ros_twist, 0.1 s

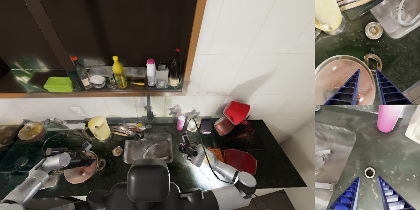R 437 -276 46, 67 21 -71, 30 -95 0, 40. L 290 376 182, 42 -27 -87, -54 -84 0, 35. Camera -62 -55 1107, 67 -2 -75, -2 -100 0

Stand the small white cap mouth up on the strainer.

right_twist: {linear: {x: 0.058, y: 0.014, z: -0.101}, angular: {x: 0.00, y: 0.00, z: 0.00}}
right_gripper: {position: 0.041}
left_twist: {linear: {x: 0.000, y: 0.000, z: 0.000}, angular: {x: 0.00, y: 0.00, z: 0.00}}
left_gripper: {position: 0.036}
